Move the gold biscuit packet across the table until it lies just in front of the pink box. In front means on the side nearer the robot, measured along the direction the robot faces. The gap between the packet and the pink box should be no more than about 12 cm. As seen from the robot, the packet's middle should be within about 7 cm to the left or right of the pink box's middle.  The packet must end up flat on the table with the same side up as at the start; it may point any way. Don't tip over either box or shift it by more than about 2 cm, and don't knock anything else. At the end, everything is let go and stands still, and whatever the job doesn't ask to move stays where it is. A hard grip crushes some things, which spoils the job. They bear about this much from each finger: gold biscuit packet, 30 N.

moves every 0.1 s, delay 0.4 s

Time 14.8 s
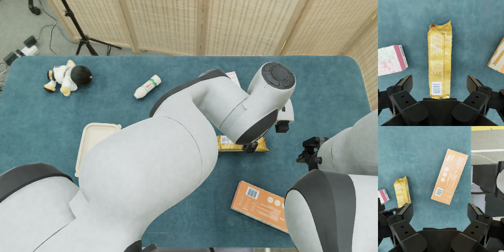C569 R558642274500600500494500400085e551558157 L539692319500600499501499400085e463576245

hold
hold
hold
hold
hold
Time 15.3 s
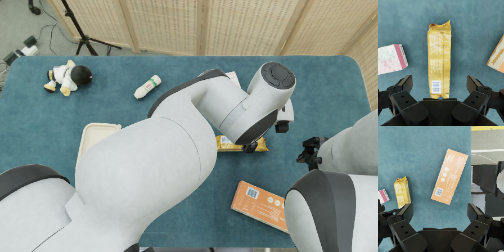C569 R558642274500600500494500400085e551558157 L538692319500600499501499400085e463576244

hold
hold
hold
hold
hold
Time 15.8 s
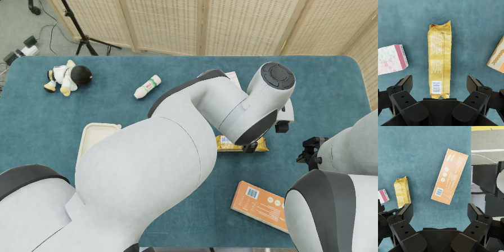C569 R558642274500600500494500400085e551558157 L538692319500600500501500400085e463576244

hold
hold
hold
hold
hold
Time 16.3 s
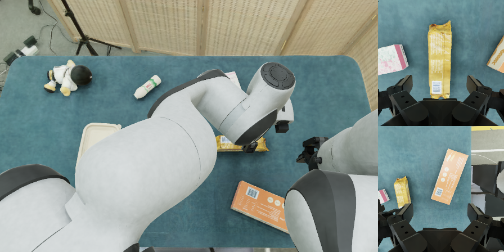C569 R558642274500600500494500400085e551558157 L538692319500600500501500400085e463576244

done
